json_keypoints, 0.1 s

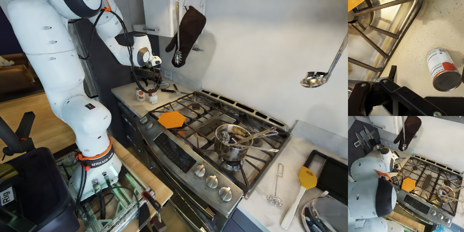R 510 240 207, 23 11 -97, -38 93 2, 89. Camera -70 -517 630, 59 56 -59, 68 -73 -1
{"arm": {"points": [482.2, 226.2, 323.4, 530.3, 189.3, 206.4, 489.2, 290.0, 208.4]}}

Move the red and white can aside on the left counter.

{"arm": {"points": [525.2, 304.7, 300.8, 581.9, 274.6, 185.8, 528.8, 369.2, 186.0]}}
